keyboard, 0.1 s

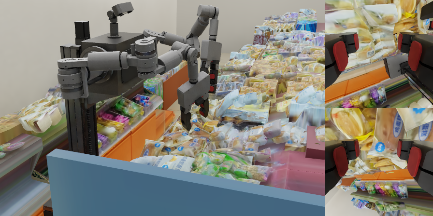R 175 757 1891, 9 88 47, -75 37 -54, 106. L 259 672 2129, -9 96 -25, -58 -26 -78, 106. Camera 880, 0 34 94, 100 0 0

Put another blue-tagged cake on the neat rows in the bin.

R> w1 x1 L> x1
